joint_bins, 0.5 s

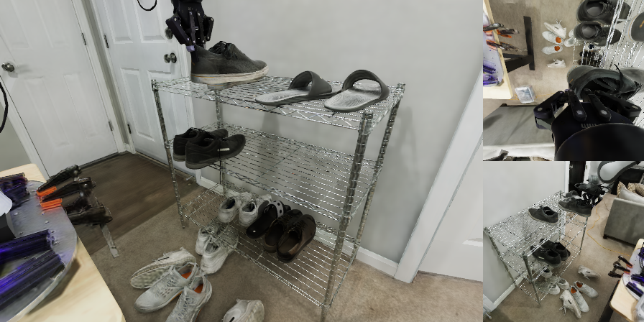R joints 4 -6 -6 -132 -9 129 88, 510 -39 272, 4 -11 -99, 99 11 2, 18. Camera 118 -570 316, 63 62 -47, 69 -72 -3

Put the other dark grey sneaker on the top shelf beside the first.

131 160 130 165 123 124 136 0
